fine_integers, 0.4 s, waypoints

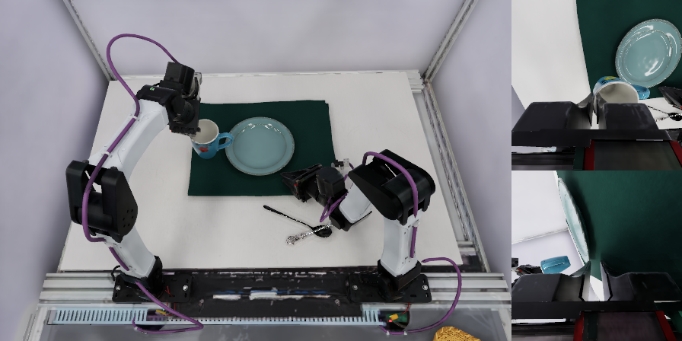R 323 -57 26, 76 48 -45, -38 -24 -89, 22. L 393 212 172, 48 -4 -88, -10 -99 -1, 6. Camera -168 6 957, 48 3 -87, 0 -100 -3
32277,-5688,2569,-18328,10105,-6284,2153,39304,21156,17219,30228,-1567,7773,625

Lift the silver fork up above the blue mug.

26799,-4226,5655,-20233,4509,-6507,2258,44088,9415,16014,30291,-1121,7646,0
